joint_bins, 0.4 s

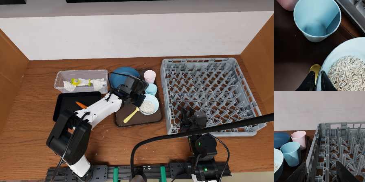R joints 5 1 2 -5 -2 3, 243 -232 200, 99 9 -8, 9 -99 -7, 33. L joints -34 103 68 -20 10 0, 364 -26 119, 39 -44 -81, -64 -76 11, 7. Camera -13 2 849, 50 -1 -87, -3 -100 -1

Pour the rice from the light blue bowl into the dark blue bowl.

128 128 128 128 128 128 88 146 134 147 125 125 152 0
